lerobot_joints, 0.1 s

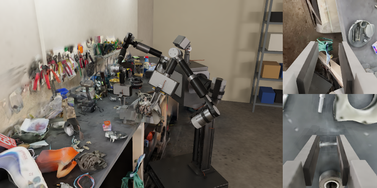R joints 26 74 -32 -90 117 68 12, 443 -221 27, -1 -1 -100, 76 -65 -1, 16. L joints -11 43 -40 -100 93 -117 87, 444 428 286, 43 -7 -90, 60 -72 34, 18. Camera 948 1616 805, -32 -88 -34, -94 34 0
{"right_j1.pos": 25.6, "right_j2.pos": 74.1, "right_j3.pos": -32.4, "right_j4.pos": -89.8, "right_j5.pos": 117.2, "right_j6.pos": 68.1, "right_j7.pos": 12.0, "right_grip.pos": 20, "left_j1.pos": -10.6, "left_j2.pos": 42.6, "left_j3.pos": -40.2, "left_j4.pos": -100.4, "left_j5.pos": 92.9, "left_j6.pos": -117.1, "left_j7.pos": 87.0, "left_grip.pos": 22}

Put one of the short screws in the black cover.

{"right_j1.pos": 30.0, "right_j2.pos": 72.2, "right_j3.pos": -29.8, "right_j4.pos": -91.5, "right_j5.pos": 118.1, "right_j6.pos": 67.1, "right_j7.pos": 13.9, "right_grip.pos": 0, "left_j1.pos": -10.3, "left_j2.pos": 42.6, "left_j3.pos": -40.2, "left_j4.pos": -100.6, "left_j5.pos": 92.9, "left_j6.pos": -116.8, "left_j7.pos": 86.8, "left_grip.pos": 21}
